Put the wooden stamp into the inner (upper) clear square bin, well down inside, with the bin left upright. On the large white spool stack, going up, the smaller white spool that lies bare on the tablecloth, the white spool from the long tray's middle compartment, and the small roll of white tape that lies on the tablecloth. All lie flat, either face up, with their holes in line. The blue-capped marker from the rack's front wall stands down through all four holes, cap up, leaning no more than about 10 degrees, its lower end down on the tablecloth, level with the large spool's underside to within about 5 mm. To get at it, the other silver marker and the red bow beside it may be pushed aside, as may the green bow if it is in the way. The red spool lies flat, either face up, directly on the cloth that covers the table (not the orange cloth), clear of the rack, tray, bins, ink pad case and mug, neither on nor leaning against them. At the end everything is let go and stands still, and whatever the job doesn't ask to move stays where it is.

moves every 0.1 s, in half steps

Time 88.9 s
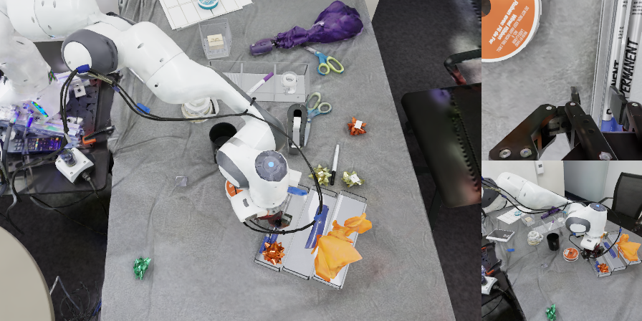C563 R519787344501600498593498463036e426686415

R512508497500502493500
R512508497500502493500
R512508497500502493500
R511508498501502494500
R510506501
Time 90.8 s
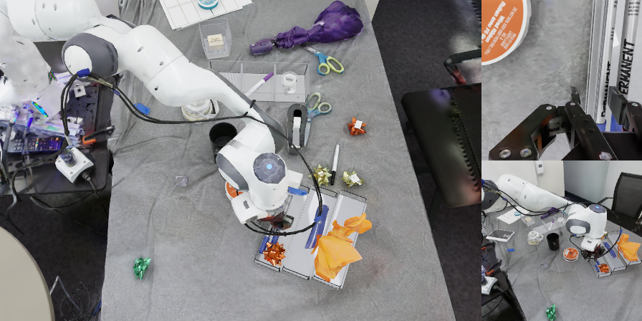C563 R521788344504600498593495463036e426688414

R498514501
R498516501
R501514502502498499513
R503512501502500499513
R503512501499498498522
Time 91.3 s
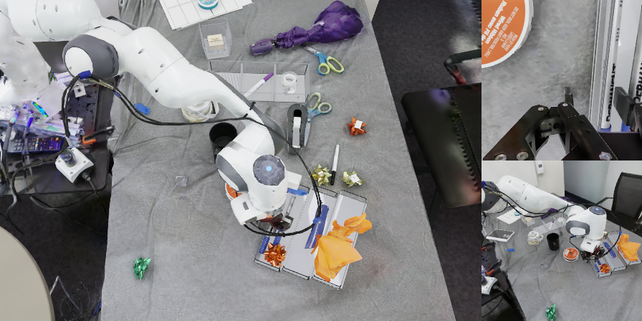C563 R520791344504600498593496462048e426689414

R502512499499498498513
R504510500499498498525
R504510500499498498516
R506508499499498498525
R506506499499498498518
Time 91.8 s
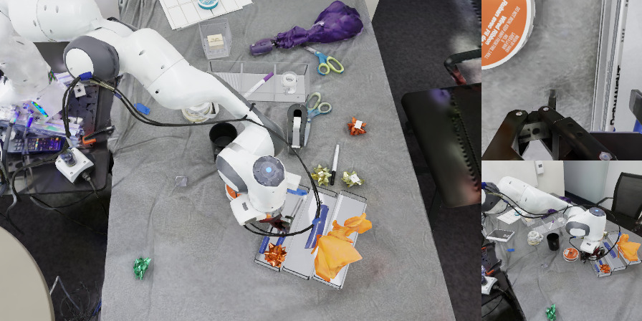C563 R520792344503600499593496462080e426689414

R508504498499498498509
R507502496
R505502497
R503502498
hold
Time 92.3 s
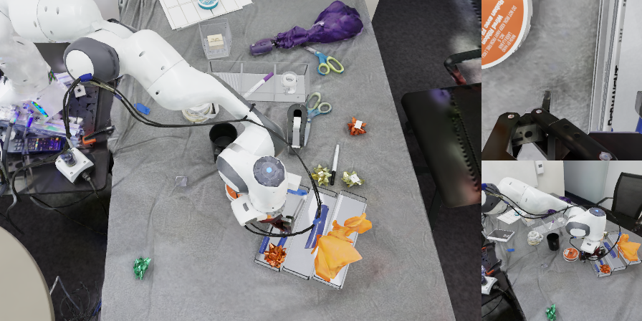C563 R520792344504600498593496463085e426690413

hold
hold
hold
R502482499499500498489
R502464499499500498489
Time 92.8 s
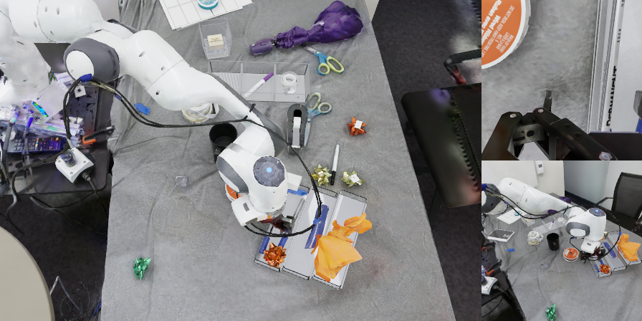C563 R521792344505600498593495463078e426690413

R498458501500500500476
R495456503501500502485
R490464504501500502471
R486474504502500503481
R483482506503500505484
